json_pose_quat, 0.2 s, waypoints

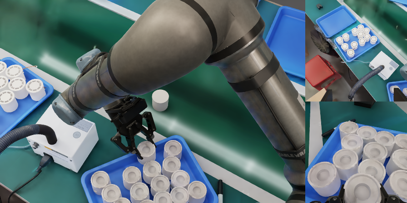R 415 -82 74, -66 -30 -70, -42 91 1, 50. L 371 301 627, 47 3 -88, 1 -100 -3, 87. Camera -74 65 1057, 54 -18 -82, -32 -95 0
{"right": {"position": [0.415, -0.082, 0.074], "rotation": [0.382, 0.197, -0.899, 0.081], "gripper": 0.050}, "left": {"position": [0.371, 0.301, 0.627], "rotation": [0.015, -0.969, -0.004, -0.245], "gripper": 0.087}}

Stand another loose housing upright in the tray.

{"right": {"position": [0.398, -0.087, 0.063], "rotation": [0.381, 0.196, -0.900, 0.080], "gripper": 0.035}}
